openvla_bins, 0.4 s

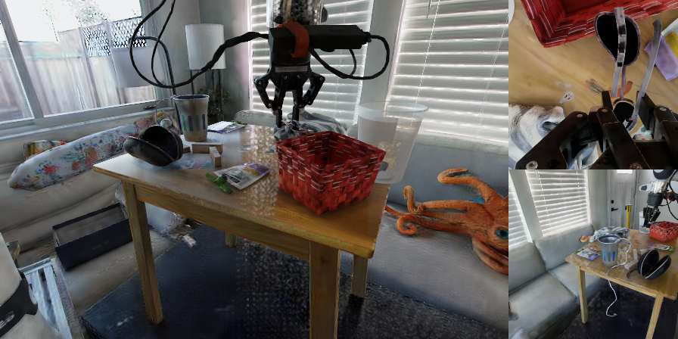R 68 -102 549, 2 85 53, -98 12 -16, 31. Camera 226, -2 -92 -39

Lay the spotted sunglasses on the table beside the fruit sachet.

120 130 146 138 78 108 0
